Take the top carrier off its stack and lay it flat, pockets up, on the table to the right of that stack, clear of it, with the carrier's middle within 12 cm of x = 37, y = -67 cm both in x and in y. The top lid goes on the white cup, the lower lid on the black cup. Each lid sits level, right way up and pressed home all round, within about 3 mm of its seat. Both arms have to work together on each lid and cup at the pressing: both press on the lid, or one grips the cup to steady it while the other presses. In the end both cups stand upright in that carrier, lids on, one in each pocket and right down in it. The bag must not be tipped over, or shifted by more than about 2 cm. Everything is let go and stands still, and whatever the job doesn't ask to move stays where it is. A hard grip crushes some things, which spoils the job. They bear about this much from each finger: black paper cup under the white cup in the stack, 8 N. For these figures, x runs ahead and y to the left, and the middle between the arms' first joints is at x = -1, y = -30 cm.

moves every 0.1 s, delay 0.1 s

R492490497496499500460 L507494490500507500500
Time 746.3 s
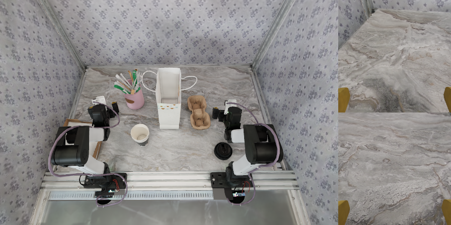C560 R581725387509549587600496492083 L410718387471538588596505529093

R485481494491497501460 L514488480499514500500
R475469492488496501469 L520482473499520500500
R472463492487496501489 L521478474499522501500
R474475487484498501494 L521486477498522501500
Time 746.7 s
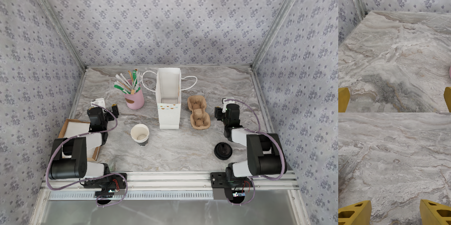C560 R573715387502553585600497499043 L413711382482535592598504518093

R474491479479499500500 L525494473495524501500
R472497475476499500500 L527497468493526501500
R478496478481500499500 L524497473494522501500
R477493479483500499500 L525496473495523501500
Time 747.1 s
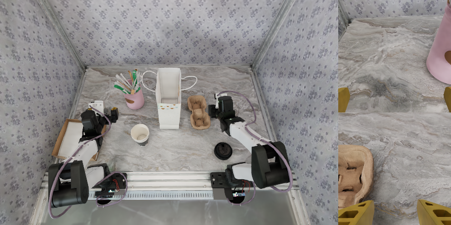C560 R561712383496568573600498507043 L418706375500536593600504498093

R475494478483500499500 L527499473494524501500
R474493481485500500500 L525497474495522500500
R474494483486501499500 L528491472497525500500
R478499482485501498500 L531487470497528500500
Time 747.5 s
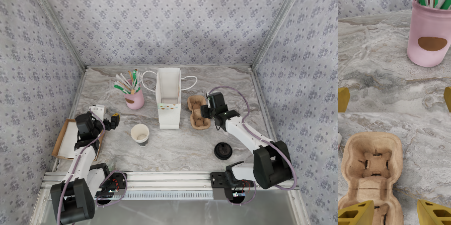C560 R550710377492579561599501512043 L425706367519542589597503477093

R487500486488502498500 L535482467499531500500
R498499492493504498500 L539479466500533500500
R505499495496504498500 L543482463500534500500
R505497498498504498500 L545486461499534500500
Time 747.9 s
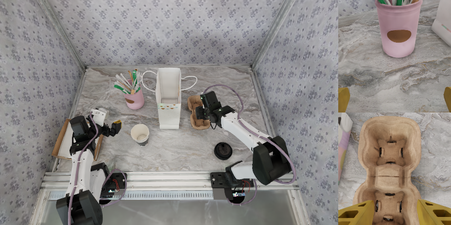C560 R547711374492583555599501512043 L435703359542543580588502452093

R504495500499503498500 L546490461499533499500
R503495502500503498500 L546492461500533499500
R502495502 L535492471501525498500
R501497501 L532491473501523498500
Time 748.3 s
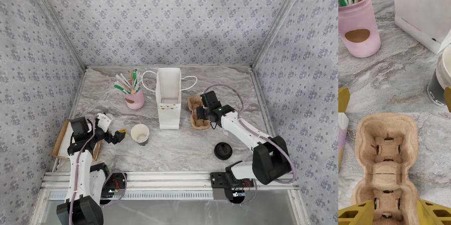C560 R548711374494583555600500510043 L445704351560546566574500433093

L529489476502521498500
L529489477502521498500
L523489481503517498500
L520488483503514498500
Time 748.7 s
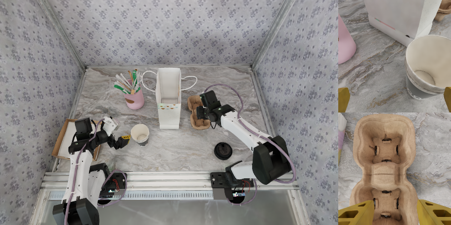C560 R548710374496584555600499509043 L452704345569546556563500422093

L518487485503513498500
L517488486502512497500
L515488488502511497500
L514487489503510497500
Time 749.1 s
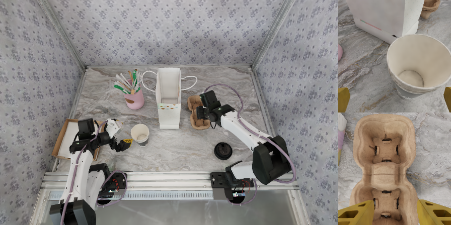C560 R548710374496584555600499509043 L455705343573546550556500417093

L514487489503510497500
L514487489502510497500
L512487490502509497500
L510487492502507497500
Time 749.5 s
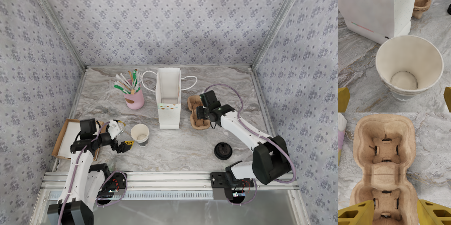C560 R548710374496584555600499509043 L458704341576546545551501414093

L507487494502506497500
L507487494502505497500
L506487495502505497500
L506488495501505497500
